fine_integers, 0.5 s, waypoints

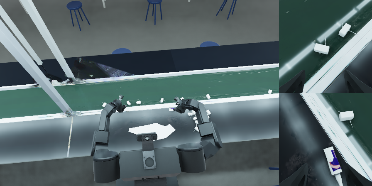R 474 -290 94, 35 52 -78, 84 -53 3, 55. L 547 144 91, 53 -50 -69, -69 -72 -1, 59. Camera -150 38 1263, 56 -3 -82, -9 -100 -3
47370,-28983,9422,-23651,-13164,-8586,5513,54737,14413,9076,24580,-9931,10579,5860

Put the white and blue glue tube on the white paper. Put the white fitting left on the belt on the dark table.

49007,-32009,5719,-22476,-17433,-4966,5618,59953,11359,5220,23891,-13390,7629,5958
